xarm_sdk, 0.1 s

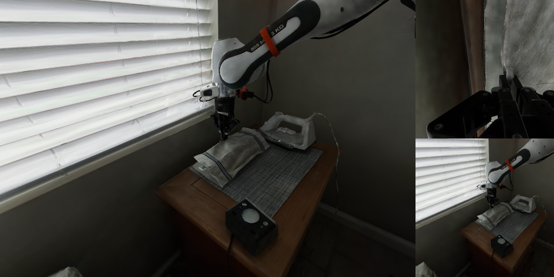R 760 -62 79, -1 2 -100, -99 11 1, 9. Camera 388 475 434, 57 -66 -49, -77 -63 -4
arm.set_servo_cartesian([760.2, -61.6, 79.0, 179.2, 0.8, -96.4])
arm.set_gripper_position(85)

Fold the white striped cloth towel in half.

arm.set_servo_cartesian([781.3, -72.9, 47.9, 180.0, 0.2, -97.0])
arm.set_gripper_position(0)
